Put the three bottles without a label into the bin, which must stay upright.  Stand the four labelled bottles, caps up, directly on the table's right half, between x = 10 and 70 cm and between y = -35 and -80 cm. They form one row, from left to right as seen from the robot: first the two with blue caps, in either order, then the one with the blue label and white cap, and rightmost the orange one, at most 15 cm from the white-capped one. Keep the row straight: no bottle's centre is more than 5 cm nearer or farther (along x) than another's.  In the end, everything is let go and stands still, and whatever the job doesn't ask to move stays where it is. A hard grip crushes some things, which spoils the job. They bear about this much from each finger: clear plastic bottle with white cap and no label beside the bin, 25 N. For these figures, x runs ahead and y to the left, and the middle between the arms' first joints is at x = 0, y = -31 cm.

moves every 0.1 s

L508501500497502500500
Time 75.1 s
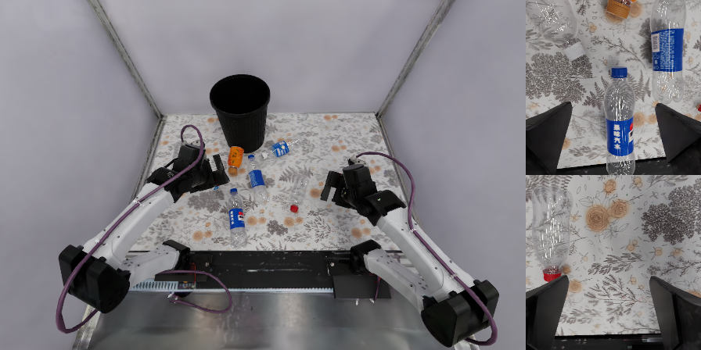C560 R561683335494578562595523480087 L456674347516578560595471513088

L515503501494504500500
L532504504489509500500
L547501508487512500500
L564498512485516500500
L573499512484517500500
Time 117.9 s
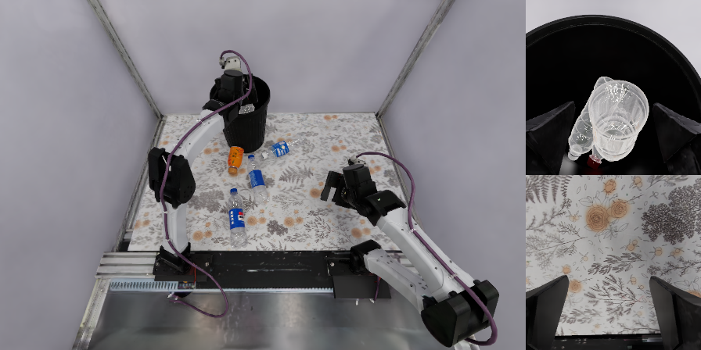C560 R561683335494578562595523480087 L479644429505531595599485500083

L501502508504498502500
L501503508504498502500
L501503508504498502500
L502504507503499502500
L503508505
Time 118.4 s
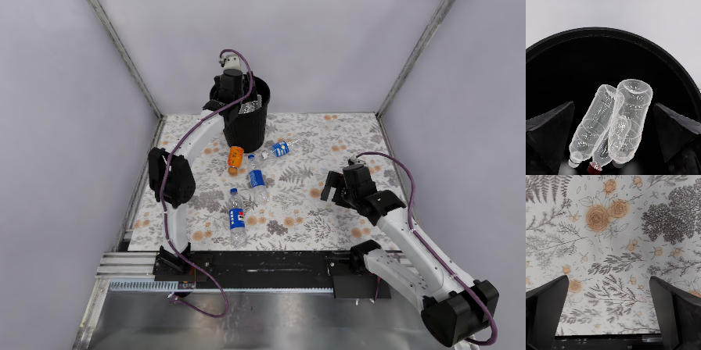C560 R561683335494578562595523480087 L479641430503526596599486501084

L503511504
L502513503
L501513502
L500510501
L500504499
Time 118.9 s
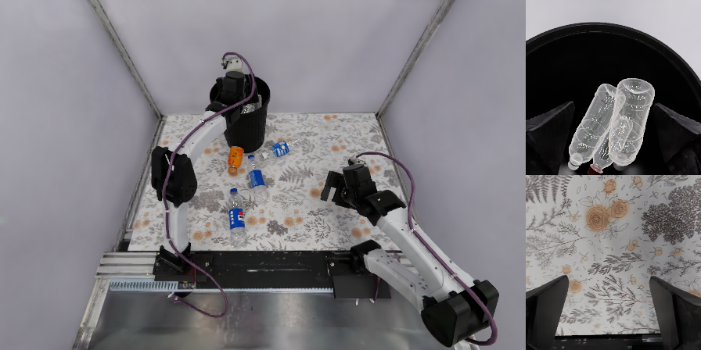C560 R561683335494578562595523480087 L480644431503527596599487501084

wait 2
L500498499
L500498499
L500498499
L500498499
L500498499
L500498499
L500498499
L500498499
L499493492499500500500
L498487485498500500500
L491478469496500500500
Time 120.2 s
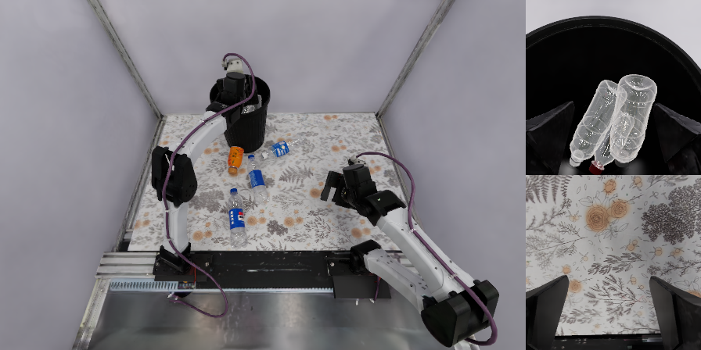C560 R561683335494578562595523480087 L480646430502530595599489501084

L483466454496501500500
R493498505500501500500 L468457436497502499500
R486496510499502501500 L456453427498502498500
R467492518499502500494 L446462423498501498500
R451486526499501499494 L442474426497501499500
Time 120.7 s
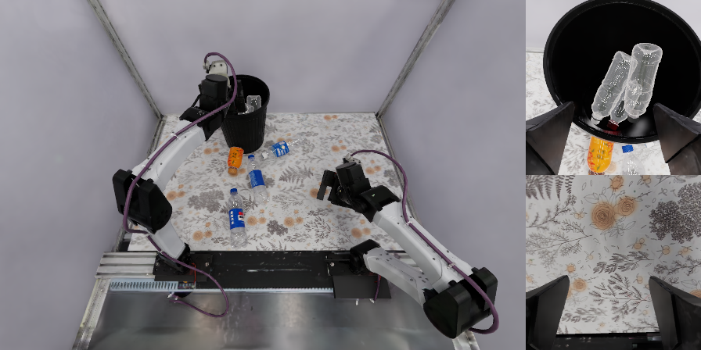C560 R558684335494580559595522480086 L470635408504535594599490500084

R434483532502500497491 L438490429496500500500
R427481535504501497494 L440500429495500501500
R425483535506503496491 L444505428496500502500
R424482535509504495494 L446504427498500502500
R424486533510505494500 L447504427500499503500
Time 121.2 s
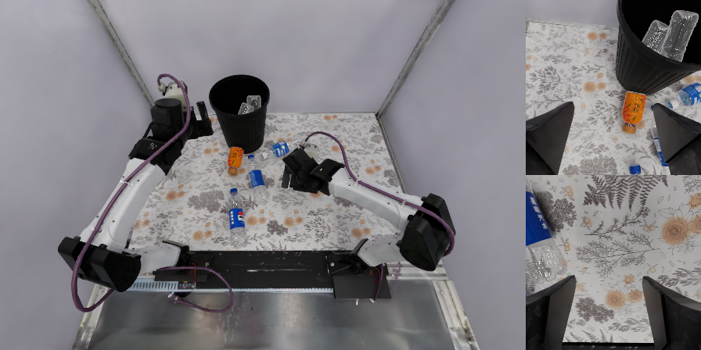C560 R524681348495582558598515487072 L443632377500537593599489504084

R425489529511505493500 L448506427501498504500
R427492527512506493500 L450510427502497505500
R429494526514506493500 L453514427502495506500
R430498525515506493500 L457515430503492507500
R431502524516506493500 L461515432504490508500
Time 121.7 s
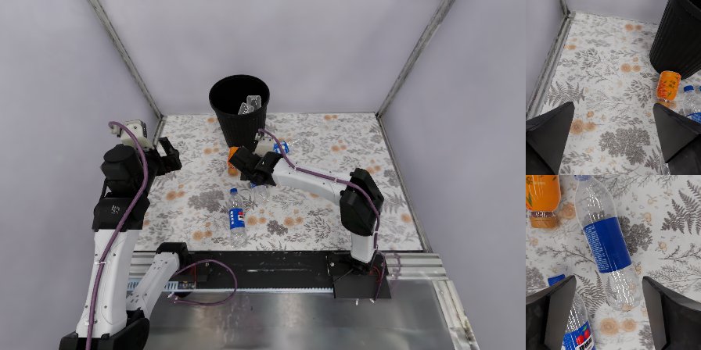C560 R490681358499574568599511489072 L422633347487528595599493516084

R435509524516507495500 L469514443504490508500
R440515523516507496500 L474513451503489507500
R455519520514507496500 L484510467502492506500
R466520517512507497500 L489511480500494504500
R481515512509506497500 L495510491498498503500
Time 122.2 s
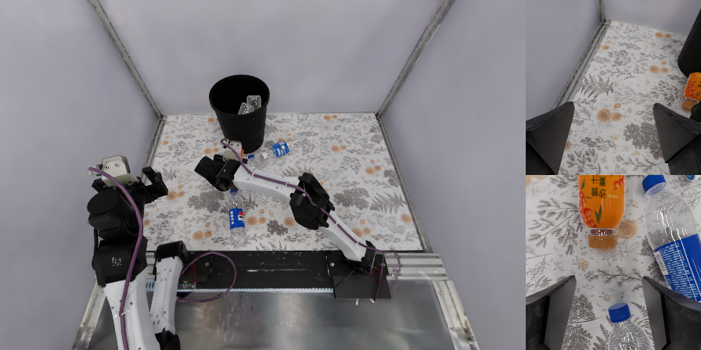C560 R466691366503564577598511487072 L413634329472517594596498529084

R489509509507505498500 L496507497498499502500
R497500505506504498500 L499504500
R501495502505503498500 L501503502
R502493500504502498500 L501503502
R502494499503502498500 L501502502
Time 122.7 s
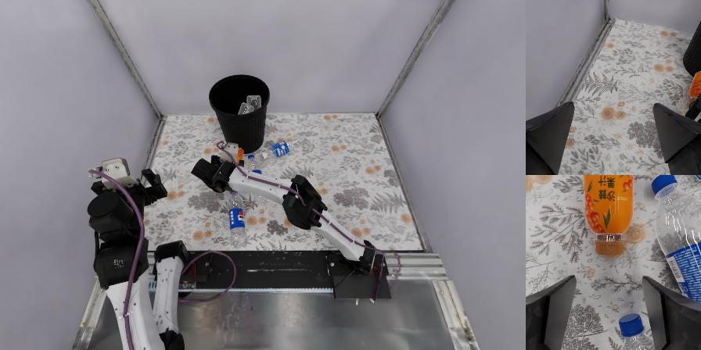C560 R464694368505562579598512485072 L412635329470518594595499531084

R502494499503502498500 L500502501
R502494499503502498500 L500502501
R502497498503501498500 L500502501
R503500498502501497500
R503502499
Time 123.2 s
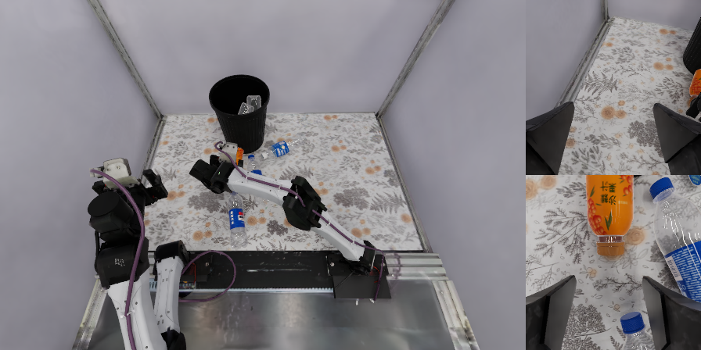C560 R463692368506559581598511484072 L412636329471518594596500529084

R503503500
R502502501
hold
R499498501
R499498501
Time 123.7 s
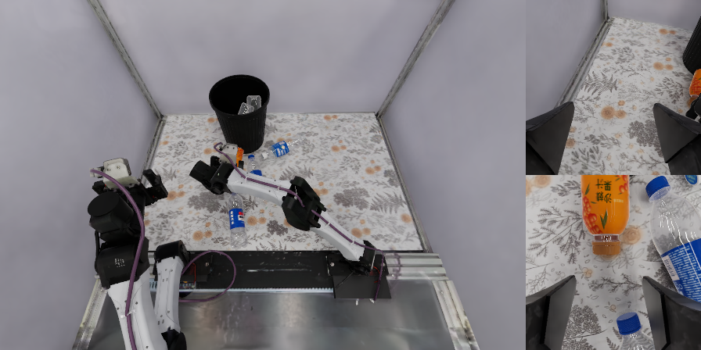C560 R464693368508559581598509484072 L412636329471518594596500529084

R499498501
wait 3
R496506508500498502500
R491513515501497504500
R493525523501497503500
R497540528499497500500
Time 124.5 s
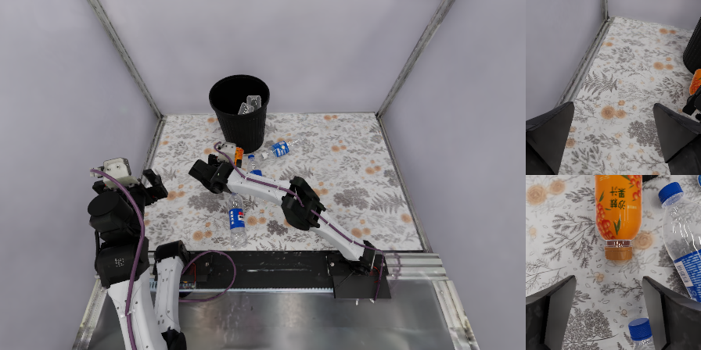C560 R461693370504556583598514486072 L412636329471519594596500529084

R503547529498498498500
R505545528497498498500
R503532520497498499500
R499520513498497500500
R497513507498497501494
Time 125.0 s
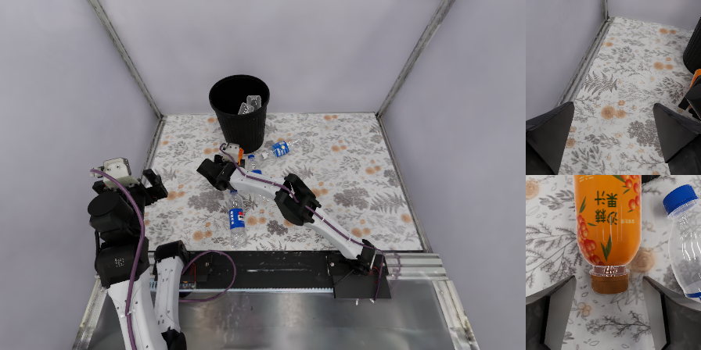C560 R464706379507557582598510484071 L412636329471519594596500529084

R496509506498497502494
R497507506498497502476
R498508506498498502480
R499508506498498501460
R499508505498498501472
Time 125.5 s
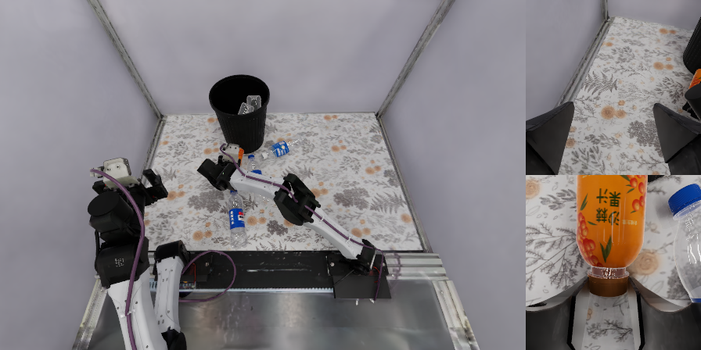C560 R463707380507557582598511485040 L412636329471519594596500529084

R503501501496498499470
R507496497495498496471
R508484493495497495471
R507473490496495494471
R504469490497494496490
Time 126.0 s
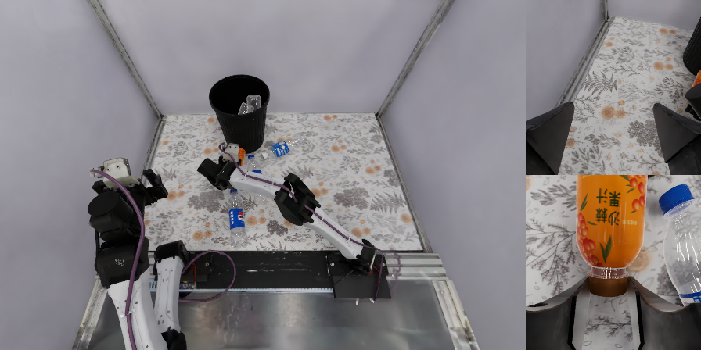C560 R466706378509559580599505485039 L412636329471519594596500529084

R499463490499494499490
R498462494500495501490
R496465496500496503490
R495470497500497504490
R495474497500497504490
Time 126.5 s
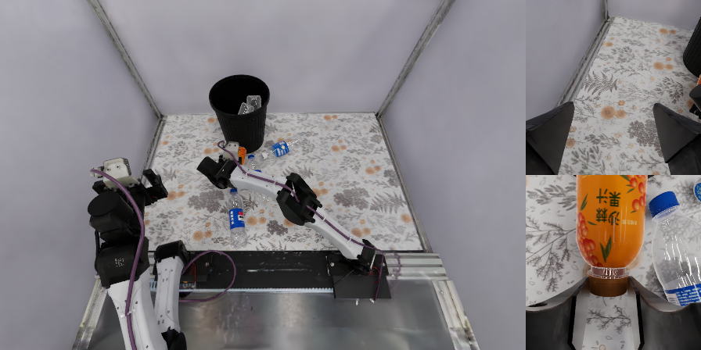C560 R467703377510560580599501486039 L412636329471519594596500529084

R494475497500497504490
R494475497500497504490
R494476498500497504490
R494481498501498504490
R495489499
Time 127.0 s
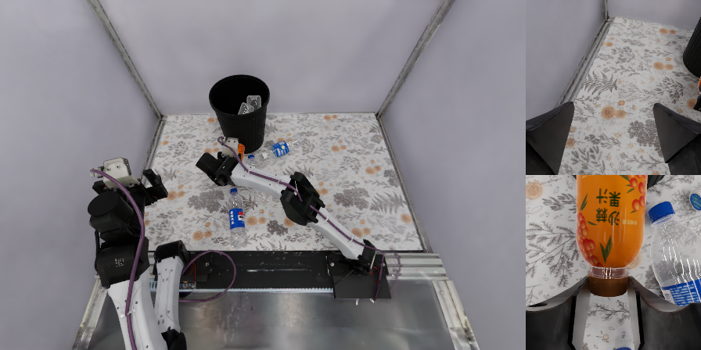C560 R466696377507559580599504488039 L412636329471519594596500529084

R497499499
R498507499
R499508500
R499508500
R500507501
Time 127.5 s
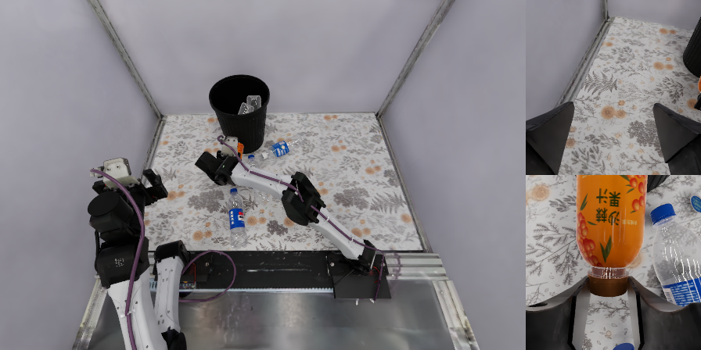C560 R465695377505559580599506489039 L412636329471519594596500529084

R500507500
R501507500
R501508500
R502508500
R502508499
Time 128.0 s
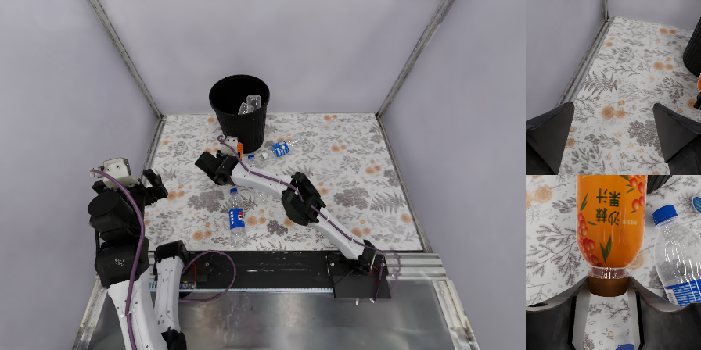C560 R465695377505559581599507489039 L412636329471519594596500529084

R502508499
R503508499
R503508499
R507502493496495492490
R510495487494489486490
R518477478491482479490
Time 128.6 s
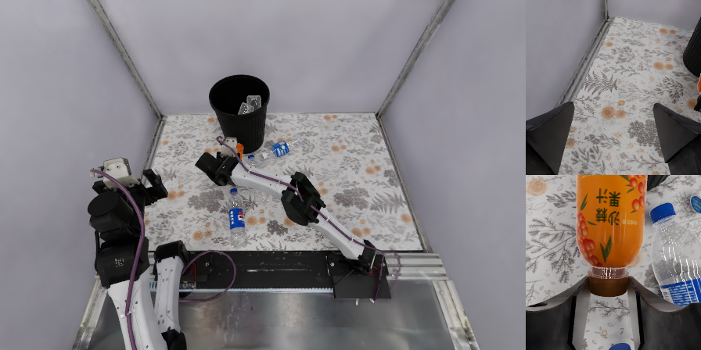C560 R466697375506561579600499493039 L412636329471519594596500529084

R526461471489476474490
R540444472486473472490
R551428478486471472490
R567429490485473471490
R580442498483474469490
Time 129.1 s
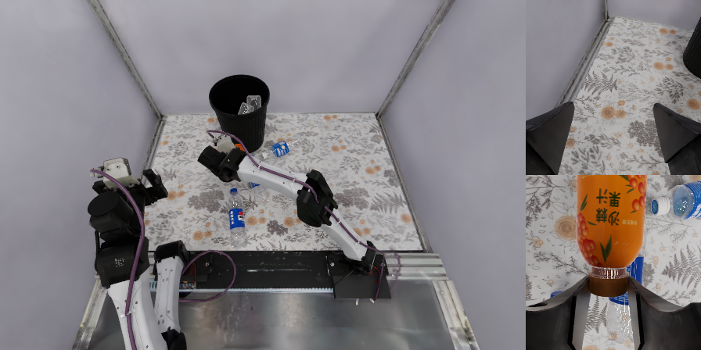C560 R479682366504571570591469527039 L412636329471519594596500529084

R595461509481477466490
R602474513479479464490
R603480513478479465490
R599479510477479467490
R597477509477479469490
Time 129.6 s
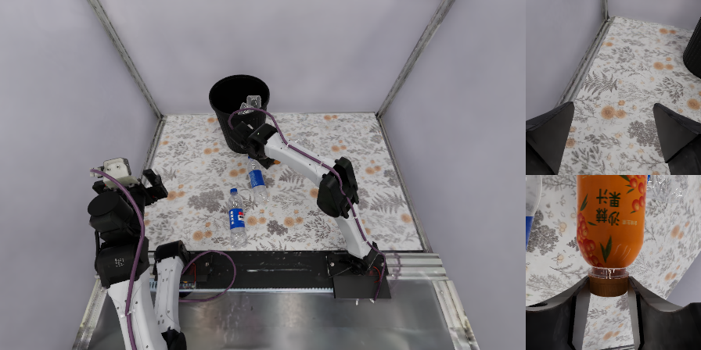C560 R514677373523581553564446555039 L412636329471519594596500529084

R597475510477479470490
R598477510476480471490
R599478510475480471490
R598479510475480472490
R598479509474480472490
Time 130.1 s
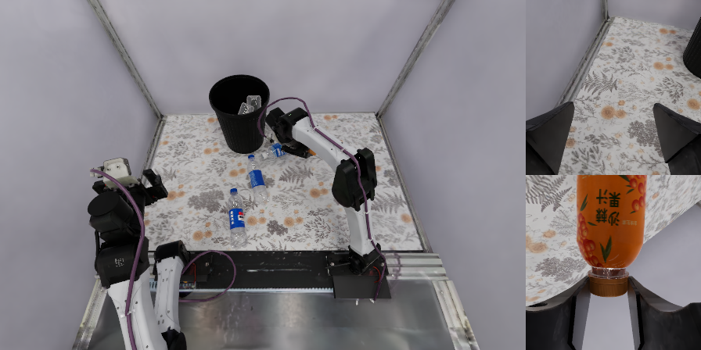C560 R550674379542584535533450580039 L412636329471519594596500529084

R598477509474480472490
R599475510475481471490
R599476510474482471490
R598476509474483471490
R591480509476485474490
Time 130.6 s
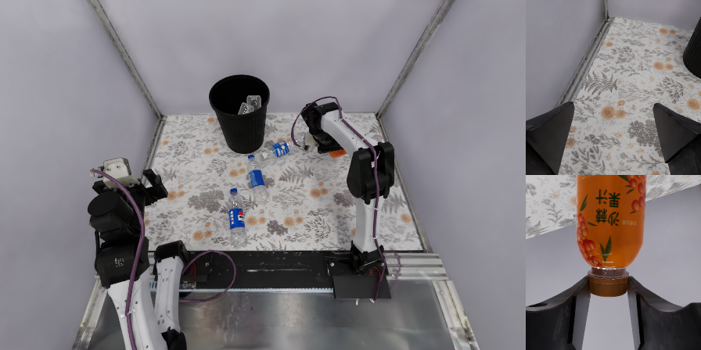C560 R586672384562576518504473596039 L412636329471519594596500529084

R584485509477486476490
R571494508481489480490
R560502508484492483490
R542515505489495488490
R529526504493497491490
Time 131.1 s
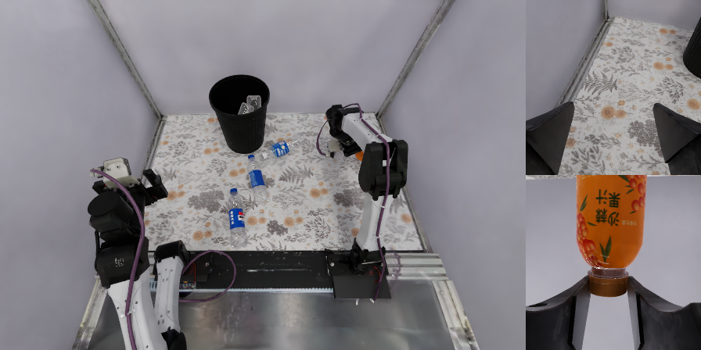C560 R609675386574567510492494599039 L412636329471519594596500529084

R517534501495499494490
R511534499496499496490
R509524498497500497490
R509514497498501497490
R509504498499501497490
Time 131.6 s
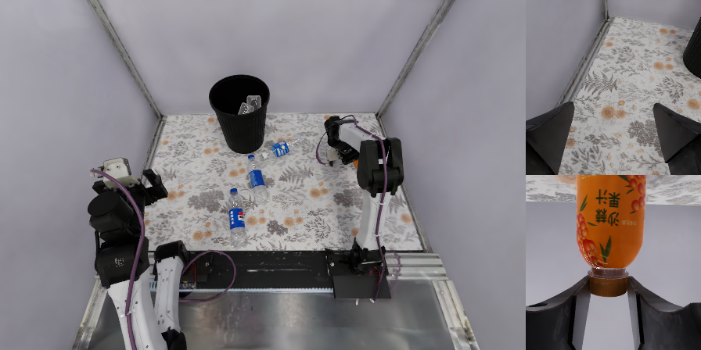C560 R610687386575566509489498599039 L412636329471519594596500529084

R509500497498502497490
R509498495498502497490
R509498495497502497490
R509497495498502497490
R509497495498502497490
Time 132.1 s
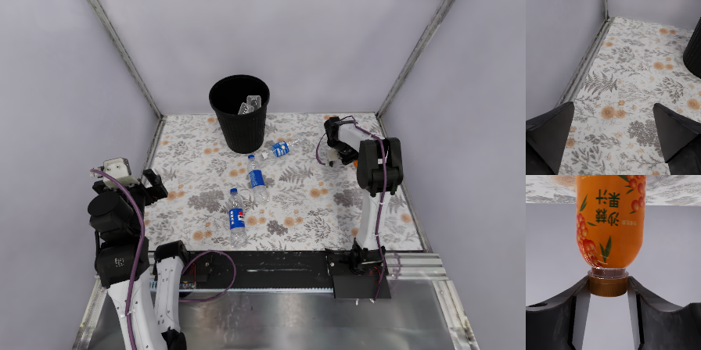C560 R611688386575565509489498599039 L412636329471519594596500529084

R509497495498502497490
R507498496498501498490
R504499496
R501499498
hold
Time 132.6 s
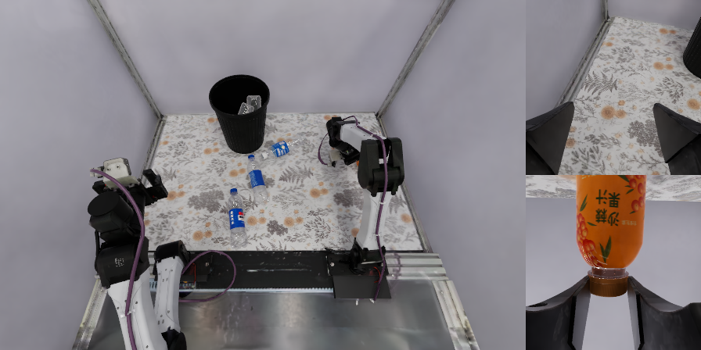C560 R613687385577563508491499600039 L412636329471519594596500529084

hold
hold
hold
hold
R499500500500500500533
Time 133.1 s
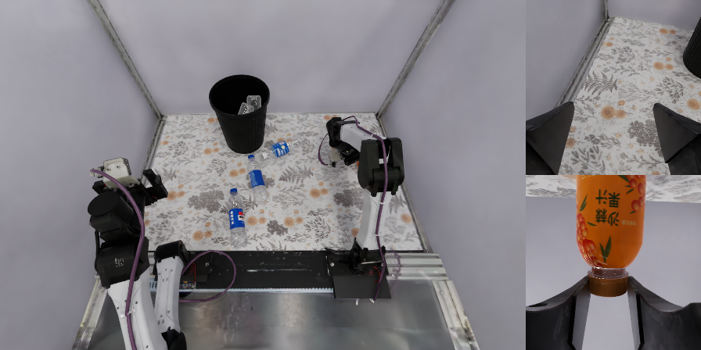C560 R613687385577563507491500600039 L412636329471519594596500529084

R499500500500500500533
R499500500500500500530
hold
hold
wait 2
R492494494499502500500
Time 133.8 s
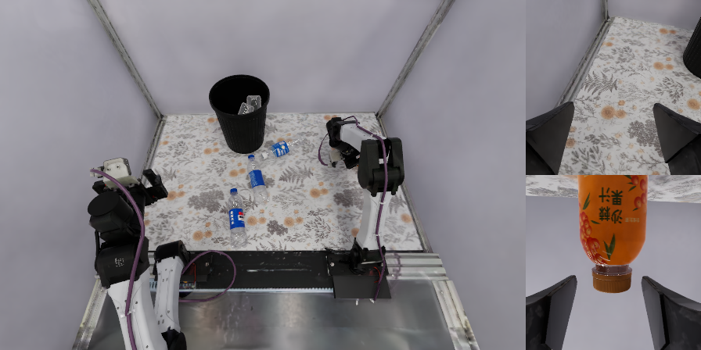C560 R613687385577563507491501600071 L412636329471519594596500529084

R485488487497503500500
R472478488498503501500
R459468495
R444472506506498508500
R437483510507495514500
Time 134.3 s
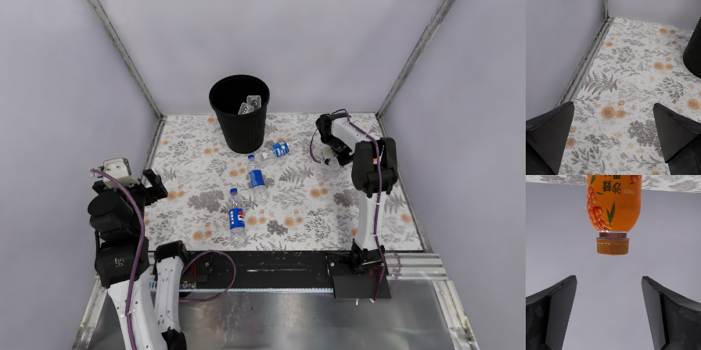C560 R601679384577564508489501599071 L412636329471519594596500529084

R425499513509491524500
R414506518511487531500
R404508523514484537500
R398506528518481541500
R396500532520480544500
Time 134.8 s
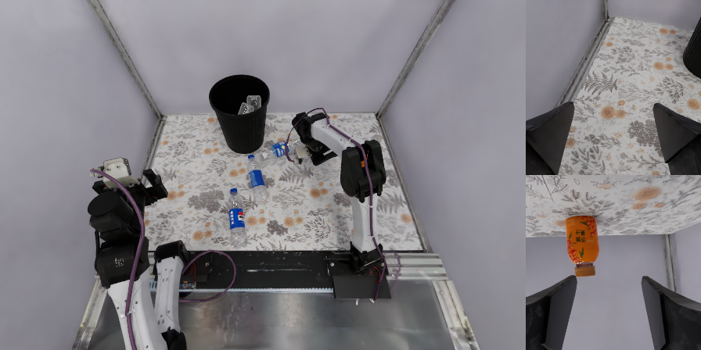C560 R571685389552582525474487596071 L412636329471519594596500529084

R395498533520478545500
R400500530517478543506
R402503527515477541506
R414502522512480535500
R424497519511482531500
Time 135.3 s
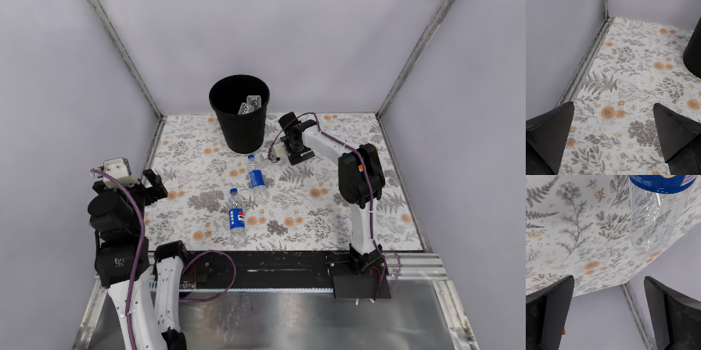C560 R543691396511590542464464586076 L412636329471519594596500529084

R441490515510486525500
R455489512508489519500
R468487508507492514500
R474484508506494512500
R478484506506495510500
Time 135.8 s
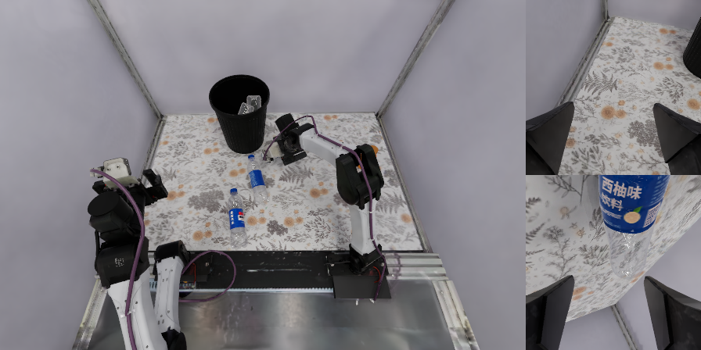C560 R534693398498589546463457582076 L412636329471519594596500529084

R480483505505495509500
R481483505505496509500
R482483505505496509500
R484484504505496508500
R488485504504497506500
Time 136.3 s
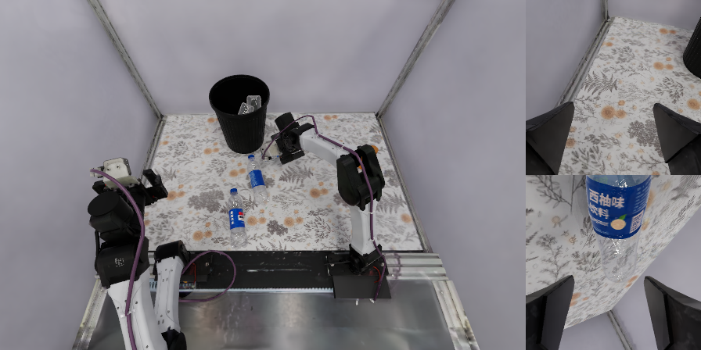C560 R531691399491587548463452580076 L412636329471519594596500529084

R494490502503498503500
R498497502
R501502501
R502503500
R502503499
R502503499
R502503499
R502503499
R501503499
R501503499
R501503499
R495509504500500500500
R488516510501499501500
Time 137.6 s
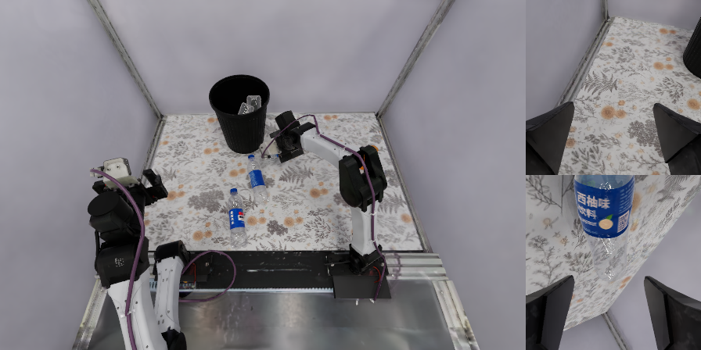C560 R529689400488586550463449578076 L412636329471519594596500529084

R485529516501498501500
R483542521500498500500
R487543522
R489535523500499500500
R490519523
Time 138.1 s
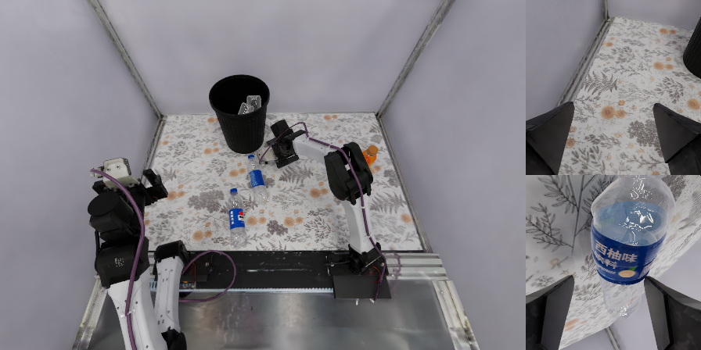C560 R526704403489588547461453579076 L412636329471519594596500529084

R490508523504500502500
R494506515
R497505511
R498504509
R498503508
R498503508
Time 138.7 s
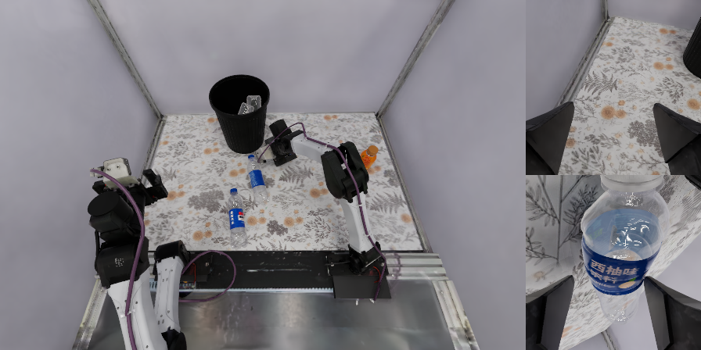C560 R525706406488586549461451578076 L412636329471519594596500529084

R498503508
R499502507
R500501504
R501500502
hold
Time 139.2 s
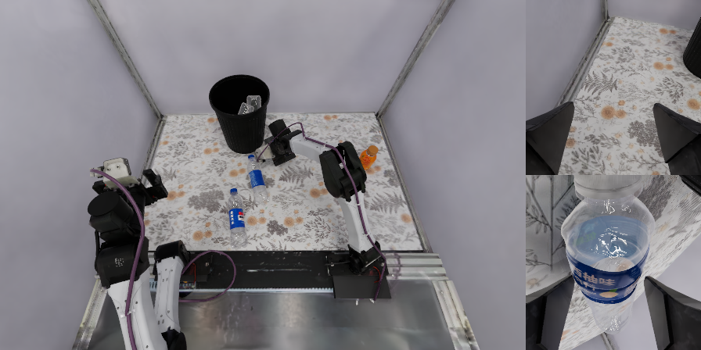C560 R524707408488586549461450578076 L412636329471519594596500529084

hold
hold
hold
R500499500500500500460
R500500500500500500460
